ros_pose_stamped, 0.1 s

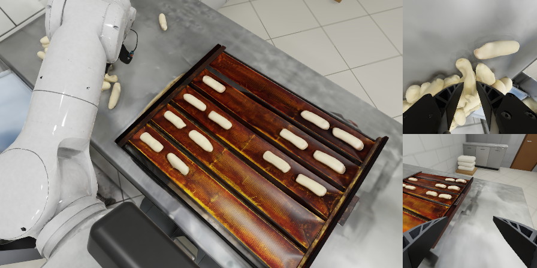R 259 -418 243, 75 29 -59, 37 -93 1, 89. L 296 626 59, -39 25 -89, -83 -51 22, 35. Camera 113 -13 787, 29 25 -92, 65 -76 0
right_pose: {position: {x: 0.2589, y: -0.4177, z: 0.2430}, orientation: {x: -0.876, y: -0.171, z: -0.445, w: 0.078}}
right_gripper: {position: 0.0893}
left_pose: {position: {x: 0.2958, y: 0.6256, z: 0.0590}, orientation: {x: -0.835, y: 0.496, z: 0.237, w: 0.011}}
left_gripper: {position: 0.0346}

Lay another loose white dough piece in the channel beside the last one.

left_pose: {position: {x: 0.2947, y: 0.6268, z: 0.0542}, orientation: {x: -0.835, y: 0.497, z: 0.238, w: 0.011}}
left_gripper: {position: 0.0353}
